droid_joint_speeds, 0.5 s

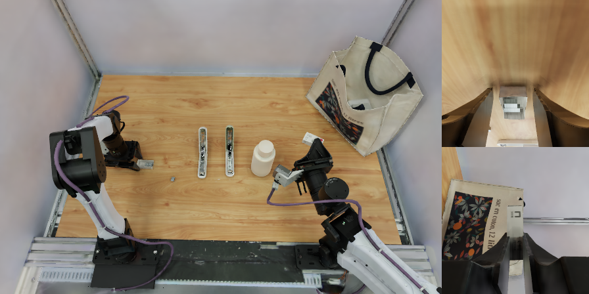R joints 33 27 10 17 20 -90, 269 -245 233, 97 22 -1, 1 0 100, 15. L joints 11 107 64 -46 1 -76, 310 332 15, 0 -1 -100, 100 -4 0, 44. Camera -174 10 970, 50 2 -86, 2 -100 -1

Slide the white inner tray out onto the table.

[0.00, 0.00, 0.00, 0.00, 0.00, 0.00, 0.87, -0.02, -0.12, 0.11, -0.19, -0.01, 0.17, 0.52]
